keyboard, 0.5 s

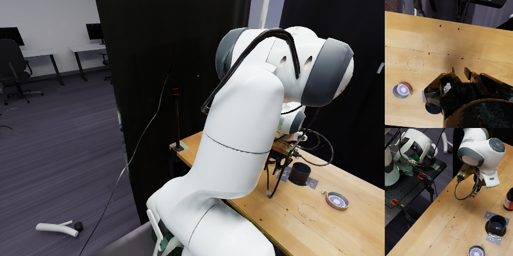R 345 619 638, -11 99 -12, -71 0 70, 38. Camera 722, 0 53 85, 100 0 0

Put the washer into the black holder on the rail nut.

> a59 f4 s17 k2 e1 j2 x1
